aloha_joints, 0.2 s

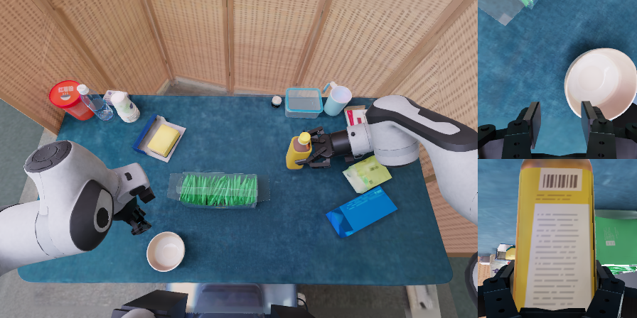R joints -41 43 33 -104 37 111 3, 581 -178 121, -14 87 -48, -99 -15 0, 54. L joints 20 -25 -16 -161 -17 126 21, 311 252 177, -16 -13 -98, -74 -64 20, 34. Camera 252 -10 841, 37 3 -93, 11 -99 1
[0.348, -0.444, -0.287, -2.813, -0.293, 2.191, 0.360, 0.40, -0.717, 0.754, 0.583, -1.807, 0.648, 1.938, 0.044, 0.64]

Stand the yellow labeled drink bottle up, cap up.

[0.348, -0.444, -0.287, -2.813, -0.293, 2.191, 0.360, 0.40, -0.701, 0.801, 0.582, -1.786, 0.653, 1.894, 0.018, 0.17]
